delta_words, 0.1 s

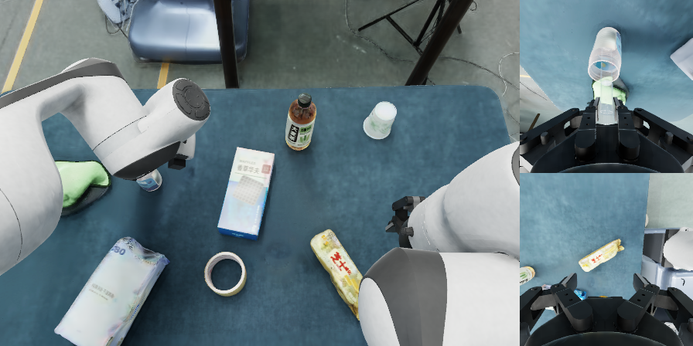R 203 567 93, -2 100 -1, -1 -1 -100, 85. L -307 720 332, -62 78 6, 2 9 -100, 20. Camera 883, -1 92 38, 100 1 0

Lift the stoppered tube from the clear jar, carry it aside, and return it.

L right 1 tipaway 0 open 41
